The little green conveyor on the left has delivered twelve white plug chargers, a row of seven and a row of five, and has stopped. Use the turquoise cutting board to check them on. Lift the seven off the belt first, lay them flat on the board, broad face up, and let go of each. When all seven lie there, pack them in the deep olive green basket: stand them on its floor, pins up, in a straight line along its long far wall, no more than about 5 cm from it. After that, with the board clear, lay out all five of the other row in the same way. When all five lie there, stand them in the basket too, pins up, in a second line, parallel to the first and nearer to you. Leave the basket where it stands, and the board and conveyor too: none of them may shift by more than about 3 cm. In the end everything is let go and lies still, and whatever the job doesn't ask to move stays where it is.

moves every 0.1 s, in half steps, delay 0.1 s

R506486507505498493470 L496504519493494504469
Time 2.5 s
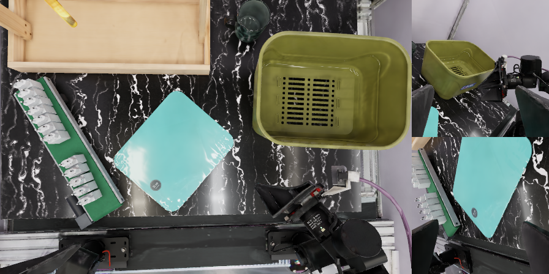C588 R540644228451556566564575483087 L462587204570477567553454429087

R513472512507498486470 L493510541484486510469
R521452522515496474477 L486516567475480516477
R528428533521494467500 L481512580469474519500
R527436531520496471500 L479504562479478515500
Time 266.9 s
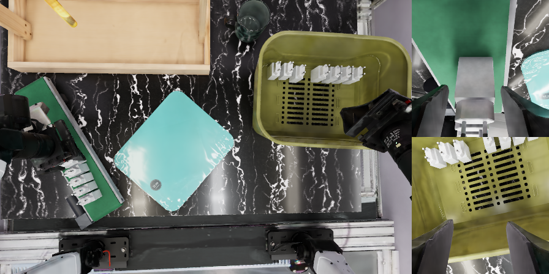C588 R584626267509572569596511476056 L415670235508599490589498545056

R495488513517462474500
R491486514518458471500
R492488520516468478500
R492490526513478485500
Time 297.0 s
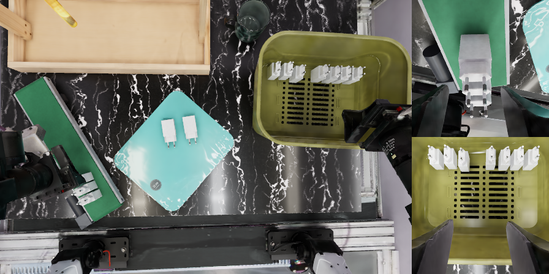C588 R583623269504564576600497497056 L421660222506600499592495538056

L503548503487504499500
L504546499487504499500
L503542497487502499500
L503540495489502498500
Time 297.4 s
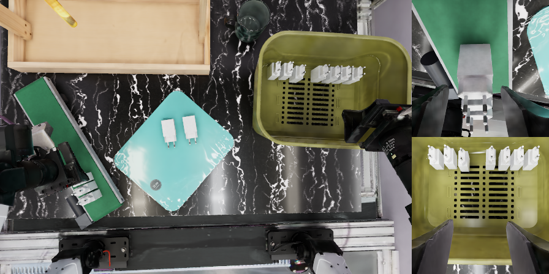C588 R583623269504564576600497497056 L421665223507600495592496538056

L505540495489502498500
L505540493489502498500
L505534493490502500500
L505528493492502500500
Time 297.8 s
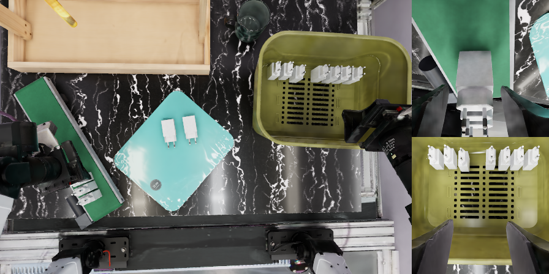C588 R583623269504564576600497497056 L421668223507599492592496538056

L507522492492502500500
L504520491494502499500
L504520491492502500500
L504520491494502499500
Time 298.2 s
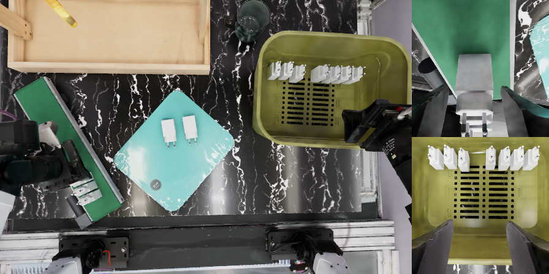C588 R583623269504564576600497497056 L421668224507599492592496538056

L504518491494502499500
L503512493
L502504498
hold
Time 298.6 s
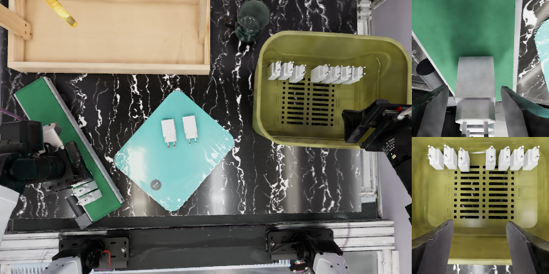C588 R583623269504564576600497497056 L421670222508599489592497538056

hold
hold
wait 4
L500498500500500500471
L500498500500500500471
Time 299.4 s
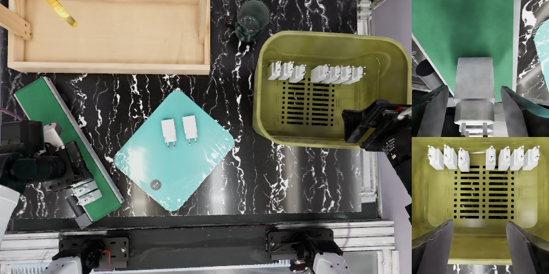C588 R583623269504564576600497497056 L421671223507599489593497538049

L500498500500500500479
L500498500500500502492
L500498500500500502492
L500498500500500500492
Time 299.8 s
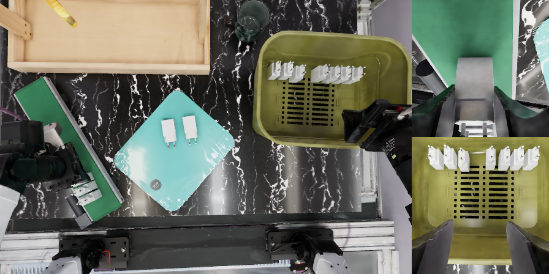C588 R583623269504564576600497497056 L421671223508599489593497537036

L498468502509498502490
L497438505519498504490
L504416520535500509490
L514398536550504512490
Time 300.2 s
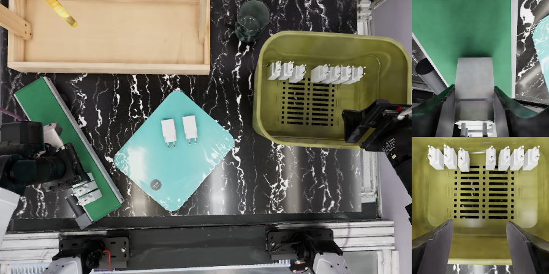C588 R583623269504564576600497497056 L421667223507600494593496537036

L532404550556506514490
L545418554555506517490
L558438557555504517490
L564448566557502518490
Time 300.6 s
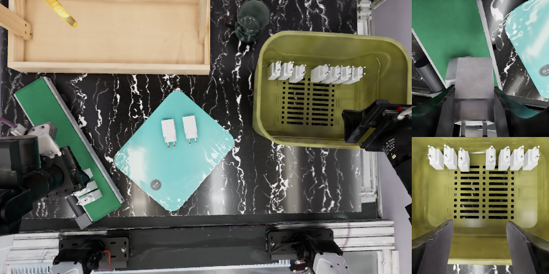C588 R583623269504564576600497497056 L429656226501599516596494526036

L544460558548496512490
L545472556548494512490
L551480554549492510490
L546484549545494510490
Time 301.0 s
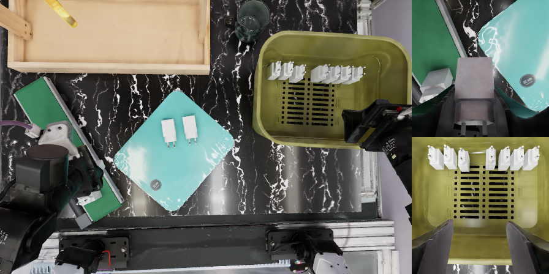C588 R583623269504564576600497497056 L438653231496594534598497520036

L563480554551496507490
L562480558555494506490
L560482556552492505490
L571484552554494502490
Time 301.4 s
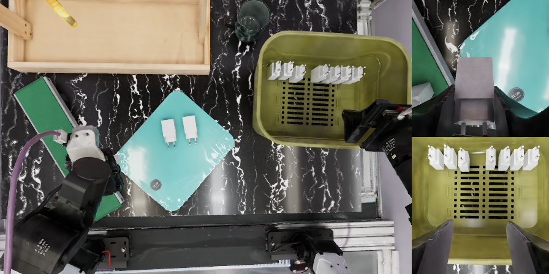C588 R583623269504564576600497497056 L449655233494587548599500511036

L571484554557492500490
L571488552555490500490
L578494546555492500490
L580496548557490500490
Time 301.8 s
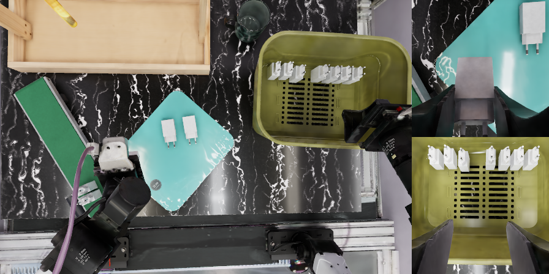C588 R583623269504564576600497497056 L461657235494577564600502507036

L579498544557490498490
L582500539556490496490
L582498535558488493490
L579498532557488491490
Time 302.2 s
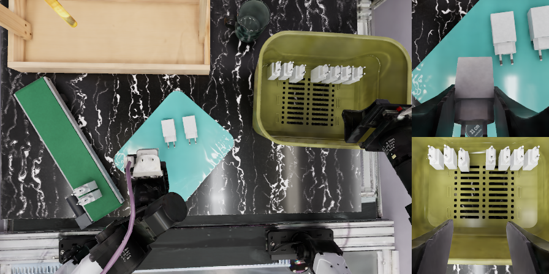C588 R583623269504564576600497497056 L473663236494564577600507503036

L579500524559488491490
L578502520561486491490
L571496517559486487490
L570502511561484487490
